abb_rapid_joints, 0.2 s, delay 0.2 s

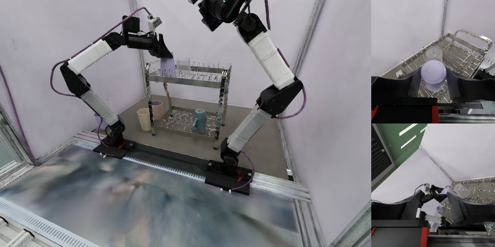R joints 99 64 111 -17 62 19, 125 -100 631, 81 55 22, 52 -47 -71, 80. L joints -46 63 92 -38 -3 2, 234 84 456, 73 -67 -15, -68 -73 -4, 65. Camera -578 -304 584, 81 29 -51, 34 -94 0
T_ROB_R: MoveAbsJ [99.3,63.9,111.2,-17.1,61.6,18.7], vmax, fine, tool0;
T_ROB_R: g_MoveTo 79.9;
T_ROB_L: MoveAbsJ [-45.9,62.7,92.0,-37.8,-3.4,1.7], vmax, fine, tool0;
T_ROB_L: g_MoveTo 65.3;

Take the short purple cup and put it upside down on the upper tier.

T_ROB_R: MoveAbsJ [99.2,63.9,111.2,-17.1,61.6,18.7], vmax, fine, tool0;
T_ROB_R: g_MoveTo 80.4;
T_ROB_L: MoveAbsJ [-46.1,63.2,92.3,-38.2,-4.2,1.1], vmax, fine, tool0;
T_ROB_L: g_MoveTo 24.4;
